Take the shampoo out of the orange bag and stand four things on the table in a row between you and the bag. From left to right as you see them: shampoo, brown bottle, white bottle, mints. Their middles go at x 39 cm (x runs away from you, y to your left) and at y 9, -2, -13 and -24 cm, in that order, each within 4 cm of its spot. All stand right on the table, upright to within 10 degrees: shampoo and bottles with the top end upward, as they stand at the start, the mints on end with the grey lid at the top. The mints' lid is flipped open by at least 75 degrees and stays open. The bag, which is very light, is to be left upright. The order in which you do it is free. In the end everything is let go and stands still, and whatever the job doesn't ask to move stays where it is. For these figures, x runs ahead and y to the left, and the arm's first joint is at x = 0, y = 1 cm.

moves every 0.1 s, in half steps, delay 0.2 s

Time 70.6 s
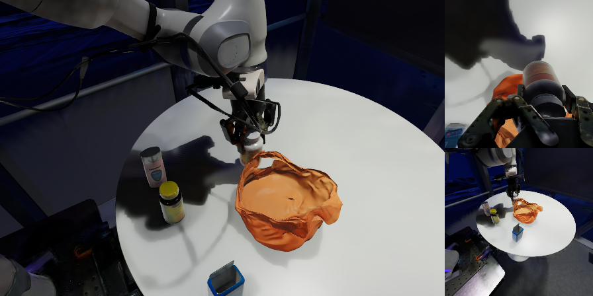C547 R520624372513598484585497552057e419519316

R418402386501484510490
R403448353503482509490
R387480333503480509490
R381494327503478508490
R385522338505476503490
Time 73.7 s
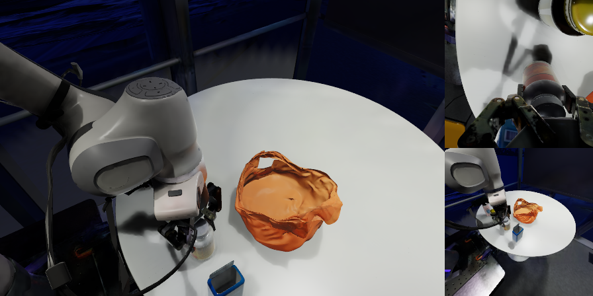C547 R490644320514598489568499573057e391511299

R498498501500500500514
R501472504500498500505
R501448504
R503402503
R499362503
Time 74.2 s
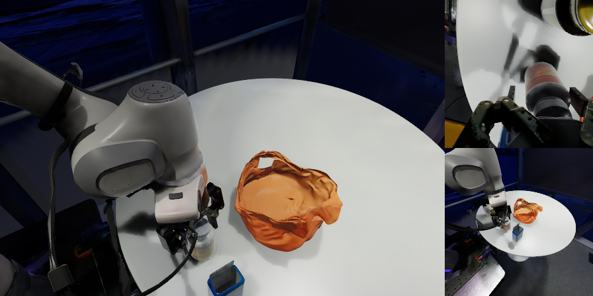C547 R490644319513598488568500573078e388511299

R487330506
R472314511
R456326519505496503500
R445346525507496502500
R443382525508496504500
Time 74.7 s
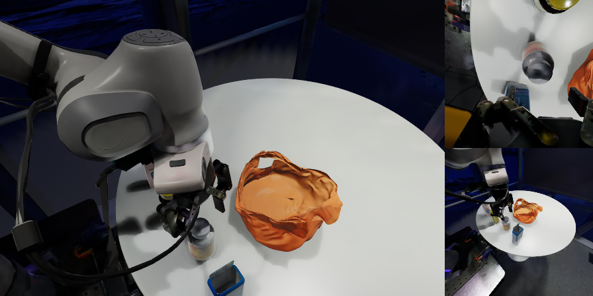C547 R492621317514598485569501572078e378512296

R448412526508496504500
R457444523508494506500
R465466522506494506500
R471480520507494508500
R473484522507494508500
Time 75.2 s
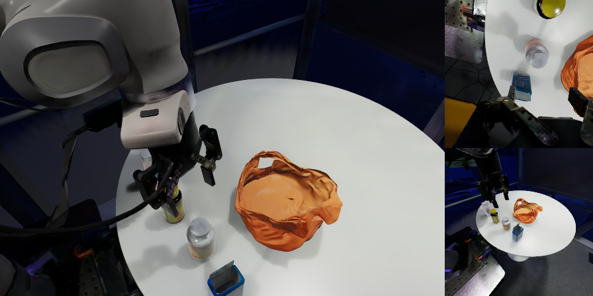C547 R488606318516598485570499572078e367514293

R473484522507494508500
R475484521509494508500
R479484518506496504500
R484486509505496503500
R491492503
